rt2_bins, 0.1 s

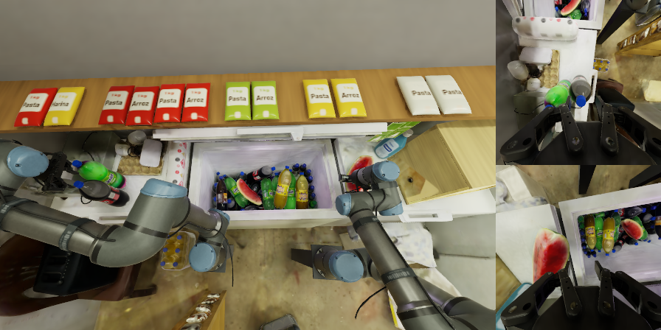R 390 -381 681, 18 -1 -98, 7 100 0, 54. L 264 831 903, 0 0 -100, -99 -16 0, 54. Camera 64 91 1627, 38 4 -92, 6 -100 -2

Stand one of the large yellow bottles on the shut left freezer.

0 128 128 128 128 128 128 99 129 102 128 128 128 128 97
